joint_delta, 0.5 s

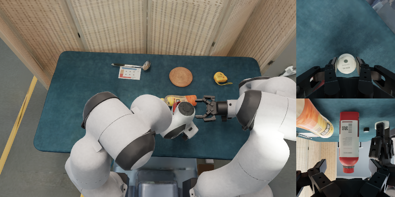R joints -6 21 -17 -139 69 93 -28, 408 -185 140, 5 96 -27, -100 5 -1, 85. L joints -41 14 -7 -147 4 161 38, 297 -90 50, 0 -1 -100, -71 70 -1, 37. Camera -45 59 1135, 45 2 -89, 6 -100 1

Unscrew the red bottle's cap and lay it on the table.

R498479495495481495522499 L497550510523524522512463
